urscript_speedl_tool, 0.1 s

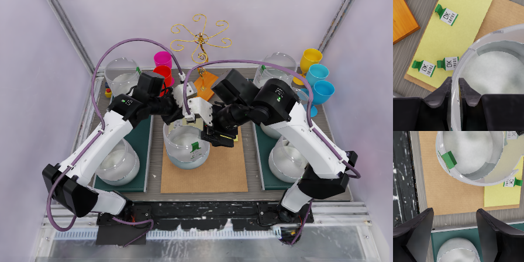R 37 610 332, -57 81 11, 3 -11 99, 55. L -69 694 462, 66 64 39, 43 11 -90, 8. Camera 955, -2 87 49, 100 2 0

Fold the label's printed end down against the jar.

speedl(in_tool([-0.188, 0.181, -0.053, -0.37, 0.05, 0.39]), a=5) # right
rq_move(117) # right
speedl(in_tool([-0.084, -0.187, -0.026, 0.59, -0.09, -0.43]), a=5) # left
rq_move(255) # left
